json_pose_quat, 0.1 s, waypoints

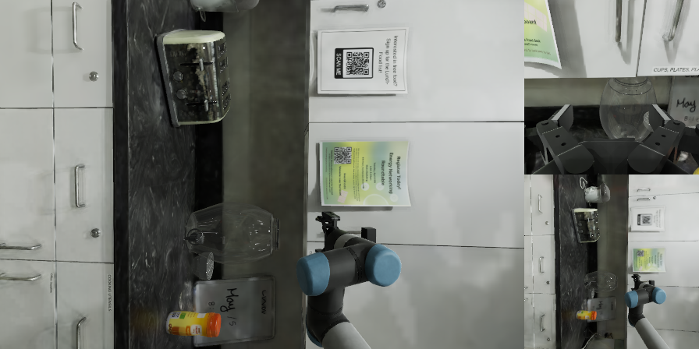R 592 -194 486, 66 -67 -34, -71 -70 0, 85. Camera 112 557 396, 69 -72 -9, 7 -5 100
{"arm": {"position": [0.592, -0.194, 0.486], "rotation": [0.221, 0.755, -0.315, 0.531], "gripper": 0.085}}

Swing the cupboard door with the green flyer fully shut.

{"done": true}
